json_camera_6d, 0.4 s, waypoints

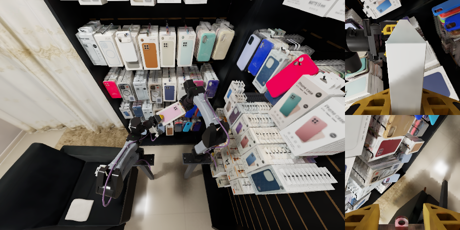R 82 -62 841, -21 25 94, 52 84 -11, 38. L -71 16 783, 83 -45 32, -22 26 94, 17. Camera 1181, 2 -61 -80
{"right": {"position": [0.082, -0.062, 0.841], "rotation": [0.826, -0.472, 0.308, 0.524, 0.844, -0.112], "gripper": 0.038}, "left": {"position": [-0.071, 0.016, 0.783], "rotation": [0.506, 0.854, -0.123, -0.217, 0.264, 0.940], "gripper": 0.017}}

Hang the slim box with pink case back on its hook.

{"right": {"position": [0.082, -0.062, 0.841], "rotation": [0.826, -0.471, 0.308, 0.523, 0.845, -0.111], "gripper": 0.002}, "left": {"position": [-0.072, 0.015, 0.781], "rotation": [0.506, 0.855, -0.116, -0.217, 0.256, 0.942], "gripper": 0.004}}
